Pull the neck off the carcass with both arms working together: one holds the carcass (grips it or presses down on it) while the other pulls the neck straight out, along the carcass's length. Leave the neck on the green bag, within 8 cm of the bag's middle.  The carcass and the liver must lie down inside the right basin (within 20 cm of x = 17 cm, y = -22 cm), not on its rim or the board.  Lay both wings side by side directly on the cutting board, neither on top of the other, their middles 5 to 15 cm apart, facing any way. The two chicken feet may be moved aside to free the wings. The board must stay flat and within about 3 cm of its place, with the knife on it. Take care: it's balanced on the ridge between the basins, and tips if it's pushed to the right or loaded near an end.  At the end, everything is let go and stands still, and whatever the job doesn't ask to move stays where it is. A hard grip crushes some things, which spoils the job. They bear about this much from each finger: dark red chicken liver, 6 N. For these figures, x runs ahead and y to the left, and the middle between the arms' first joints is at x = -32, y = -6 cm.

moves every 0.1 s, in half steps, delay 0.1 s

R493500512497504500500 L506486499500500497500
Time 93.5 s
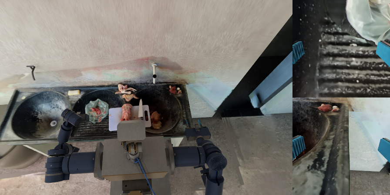C557 R596786382494535594600497507092e605765240 L378802386496596527600502508092e363780327

R481500523493506502500 L508472499499500494500
R462496552488514506500e490600609 L526446502498498486500
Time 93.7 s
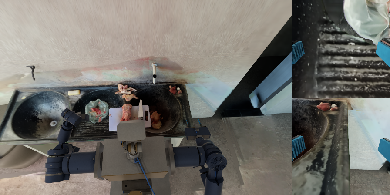C557 R595786384497538593600498504092e604771246 L379799386498596527600499508092e364779329

R449496577481522509500e464636682 L543426502497496480500e501456560
R439490601477528508493 L566432504499496477500e487452552
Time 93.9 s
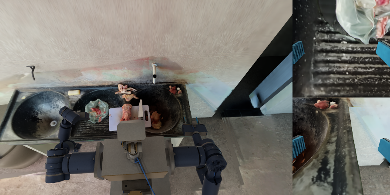C557 R590787392504545589600501495092e598783264 L385792386506597525599490511092e365775334

R422486617475532511493 L584450500498498476500
R419482622473534513494e365510773 L593468501496498478500
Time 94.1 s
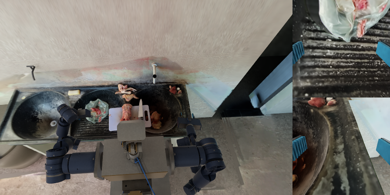C557 R583787404513555583599503483086e585792292 L394786386515596525597482513091e367772339

R420482620472532512495e401460742 L599484500496498478500e527496520
R429482624473534510494 L602490500499498477500e519498511
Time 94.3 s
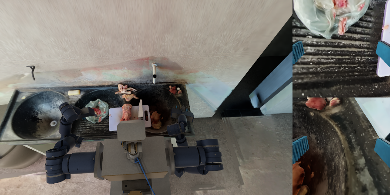C557 R575786416520565574595505470082e572789317 L406784386523594523595473515091e370771342

R432492624470536510495 L600492499498498479500
R446498612474530508495 L597492499497498480500
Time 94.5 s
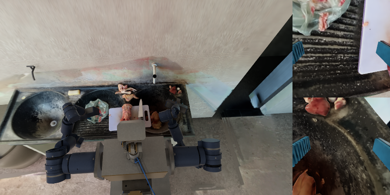C557 R568787430527574561589504456078e564779336 L417783386531592523592465516091e374772343

R461498598480524507500e492402623 L592490500498498479500e518500506
R475510588481520506500e512408605 L564494500499498484500e488494503
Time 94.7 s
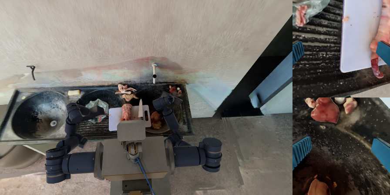C557 R563788440529580552584504446075e561769350 L428782386539589523589457517091e377772344

R489518586482518504500 L536498499499500494500
R497514562488514503500 L514498501
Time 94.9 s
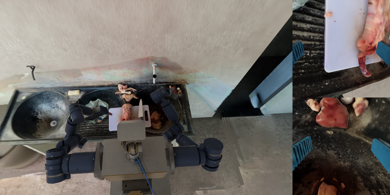C557 R562791449531585543580501440074e562759359 L432782386541588523588455518091e376772344

R503508537494508501500 Le470488503
R501500518 Le469488502
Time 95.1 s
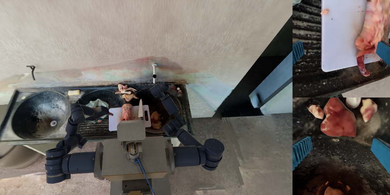C557 R562791452532586541578500438074e562754363 L433782386541588522587455518091e376772344

R500500503e507492508 L494500501
R499498502e508496506
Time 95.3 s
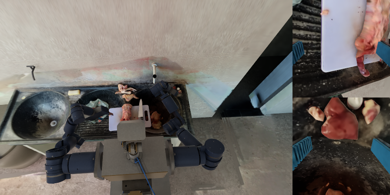C557 R562792454532586540578501437074e563753365 L432782386541588522587455518091e373771344

hold
hold
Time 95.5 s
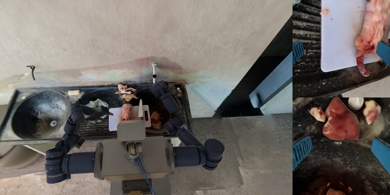C557 R562792454532586540578500437074e563752365 L433782386541588522587455518091e373771344

hold
hold
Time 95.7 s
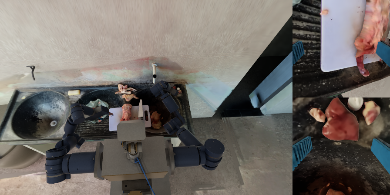C557 R562792454532586540578500437074e563752365 L433782386541588522587455518091e373771344

hold
R506508509
R510516517498498499500
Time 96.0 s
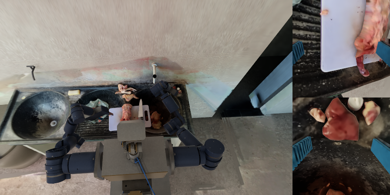C557 R562793454532586540578500437074e563752365 L433782386541588523587455518091e373771344

R514524525500496500500
R519530531500496500500
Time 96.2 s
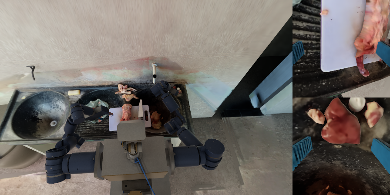C557 R564795457532586541579500438074e565752366 L433782386541588523587455518091e373771344

R516530522
R512524514
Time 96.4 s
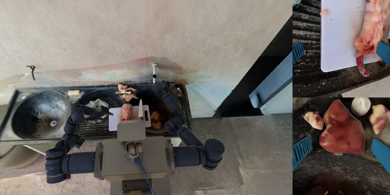C557 R566798460532586540579499439074e566751367 L433782386541588523587455518091e373771344

R507516510e516498505
R504510505e516498505
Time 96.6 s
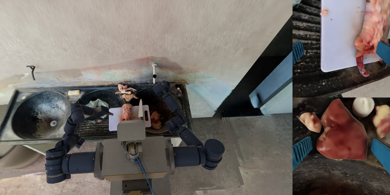C557 R566800461531586540579500439074e567751367 L433782386541588523587455518091e373771344

R503508502500500500481
R502502501500500500481
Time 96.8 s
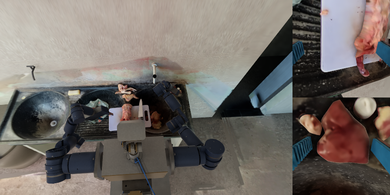C557 R566801461531586541579500439061e568750368 L433782386541588523587455518091e373771344

R500500500500500500494
hold
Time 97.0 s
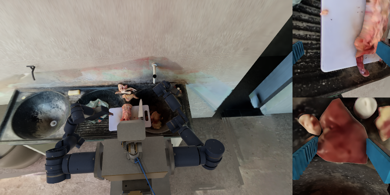C557 R566801461531586541579500439057e568751368 L433782386541588523587455518091e373771344

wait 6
R500492497
R498484493
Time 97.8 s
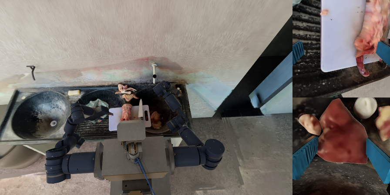C557 R566800461531586541579500439057e568751368 L433782386541588523587455518091e373771344

R497474488
R495464484
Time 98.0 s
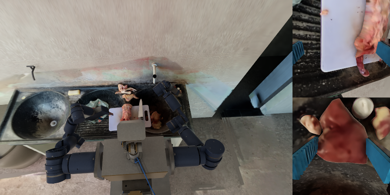C557 R566798460531586540579500439057e568751368 L433782386541588523587455518091e373771344

R495472486
R497482490
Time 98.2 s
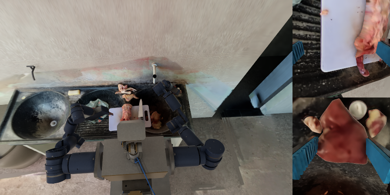C557 R566795458531586540579500439057e568751367 L433782386541588523587455518091e373771344

R498490496
Re509498504
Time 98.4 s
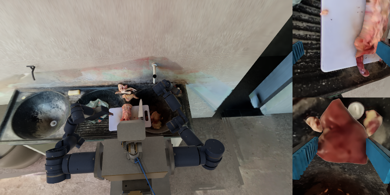C557 R566793458531586540579500439057e568751368 L433782386541588523587455518091e373771344

Re509498504
hold
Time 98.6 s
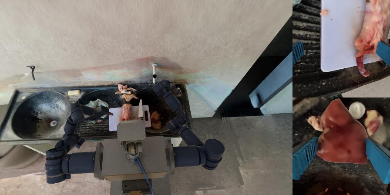C557 R565793458531586540579500439057e569751368 L433782386541588523587455518091e373771344

hold
hold
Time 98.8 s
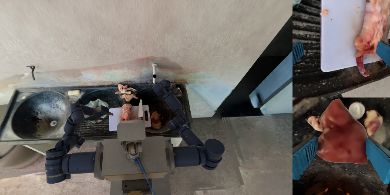C557 R565793458531586541579500439057e569751368 L433782386541588523587455518091e373771344

hold
hold
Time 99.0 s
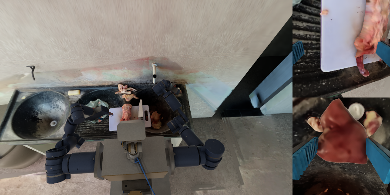C557 R565793458531586541579500439057e569751368 L433782386541588523587455518091e373771344

R495500489498494499500
R490502476498488496500
R477506446495476489500
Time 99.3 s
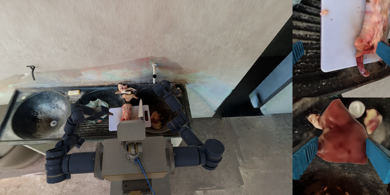C557 R564793455530586541582498443057e569754366 L433782386541588523587455518091e373771344

R467508424493466485500
R458516408493458482500
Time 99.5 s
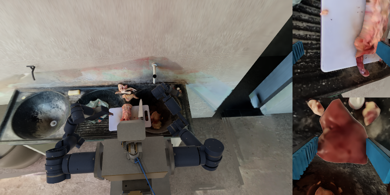C557 R561793447530585543589492454057e569760361 L433782386541588523587455518091e373771344

R455520395493452480500
R462538406490450480500
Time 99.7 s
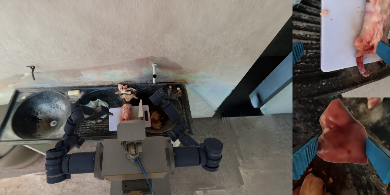C557 R556795436529584547595483472057e569768355 L433782386541588523587455518091e373771344

R470558419488452479500e530558445
R480582439491452479500e544556446
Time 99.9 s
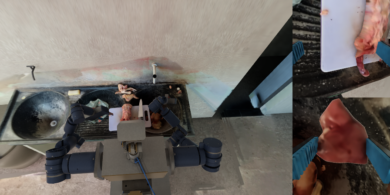C557 R552800428526583549596475491057e572774349 L433782386541588523587455518091e373771344

R490600456491450479500
R494608464491452479500
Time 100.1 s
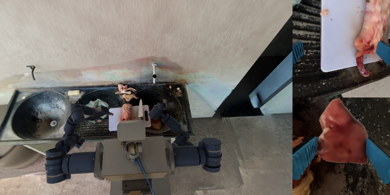C557 R551810423524583551594467511057e577780343 L433782386541588523587455518091e373771344

R497612470491454481500
R496598485495474489500
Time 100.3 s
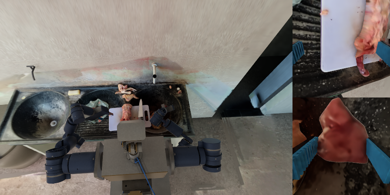C557 R551822420520583553587461528057e582784338 L433782386541588523587455518091e373771344

R496588495e524508490
R497564500e518500503
